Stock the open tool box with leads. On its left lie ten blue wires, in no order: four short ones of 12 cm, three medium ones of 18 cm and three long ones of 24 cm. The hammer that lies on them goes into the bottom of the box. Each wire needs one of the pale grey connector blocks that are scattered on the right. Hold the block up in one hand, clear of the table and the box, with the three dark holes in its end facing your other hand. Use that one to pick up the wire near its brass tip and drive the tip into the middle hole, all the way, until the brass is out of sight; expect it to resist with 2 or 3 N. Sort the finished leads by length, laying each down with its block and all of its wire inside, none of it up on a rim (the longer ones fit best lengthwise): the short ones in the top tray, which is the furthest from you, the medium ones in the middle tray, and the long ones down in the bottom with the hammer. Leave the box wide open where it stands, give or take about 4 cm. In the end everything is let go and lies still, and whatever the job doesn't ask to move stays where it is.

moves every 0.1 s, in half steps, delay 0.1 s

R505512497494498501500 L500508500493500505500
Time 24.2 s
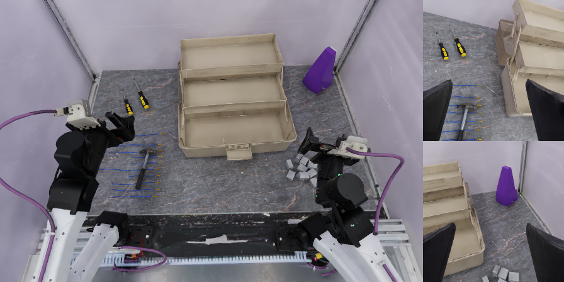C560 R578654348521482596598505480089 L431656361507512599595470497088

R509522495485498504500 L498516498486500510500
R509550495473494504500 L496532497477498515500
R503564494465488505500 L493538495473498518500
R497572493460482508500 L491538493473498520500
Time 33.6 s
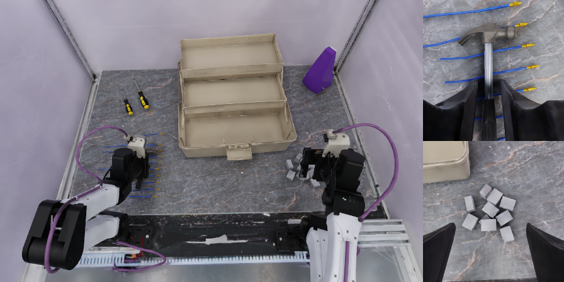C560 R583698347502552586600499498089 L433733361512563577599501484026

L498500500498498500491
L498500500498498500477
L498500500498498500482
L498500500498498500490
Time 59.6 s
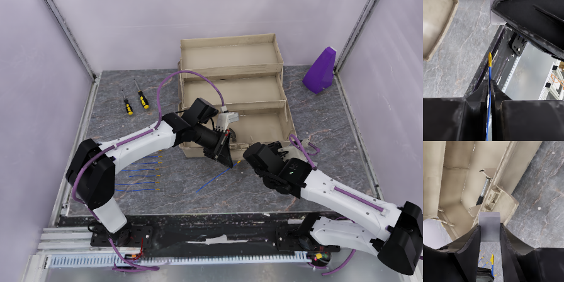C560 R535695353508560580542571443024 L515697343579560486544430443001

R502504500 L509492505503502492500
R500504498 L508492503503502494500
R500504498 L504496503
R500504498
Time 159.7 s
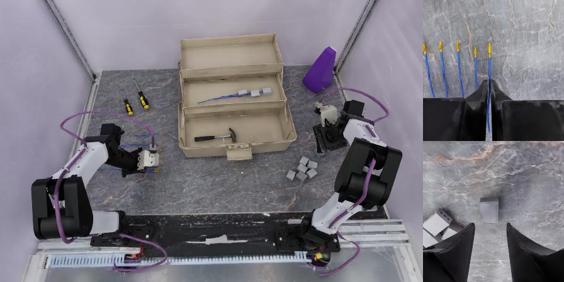C560 R602726374490590542596497529041 L439723350558581509501511401001

R496518497
R495520495
R495520493
R495520493
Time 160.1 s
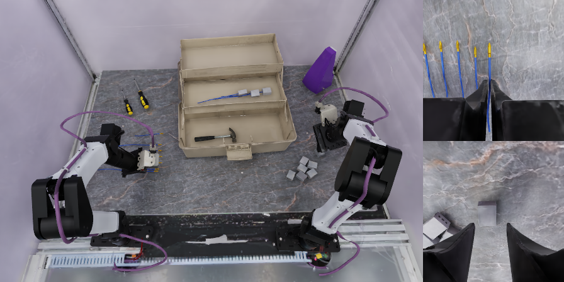C560 R603726375491590543596496529041 L439723350558581509501511401001

R495524493495500505500
R495522493495500503500
R498524498495500503500
R500526498495500503500
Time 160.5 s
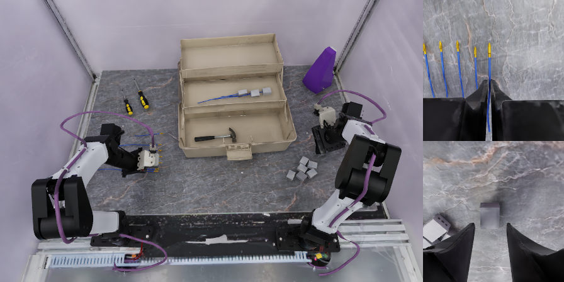C560 R602729374489591541596498529041 L439723350558581509501511401001

R500526500495500503500
R500524500
R502514500498500502500
R502508500
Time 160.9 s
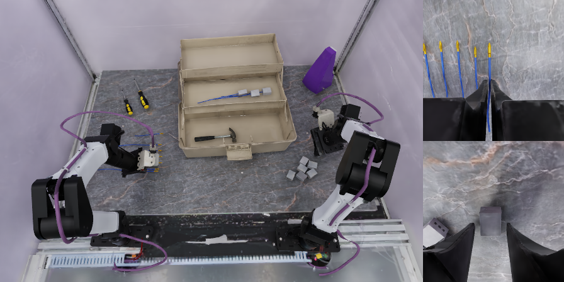C560 R602733374488591538596501529041 L439723350558581509501511401001

R502504500498500500460
R502502500498500500460
R502500500498500500473
R502500500500500500478
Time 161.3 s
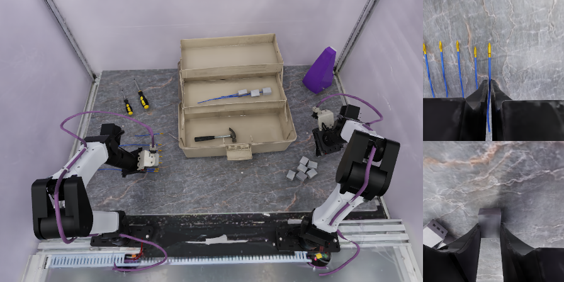C560 R602734374487592538596501529024 L439723350558581509501511401001

R502500500500500500478
R502500500500500500478
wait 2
R500488502502500498490
R500476502505500497490
R502452500509500495490
R500426500513500492490
R500420500515500492490
R502422502515500492490
R500446500509500495490
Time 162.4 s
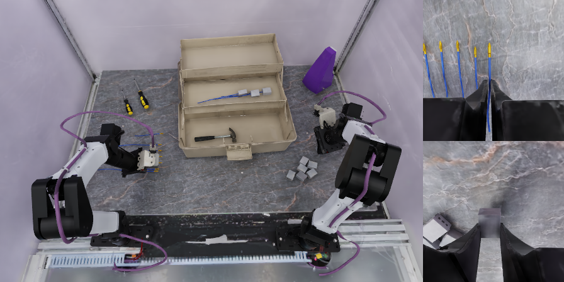C560 R602728374489590542596498529024 L439723350558581509501511401001

R500468498
R500474500
R501474504505500497490
R503472507507500497490
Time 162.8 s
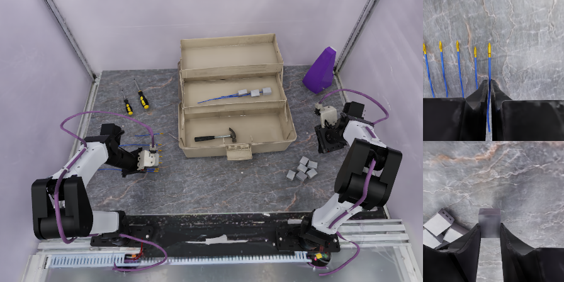C560 R602726373489590542596498529024 L439723350558581509501511401001

R503472507507500497490
R503474507507500497490
R503476509507500497490
R503484507
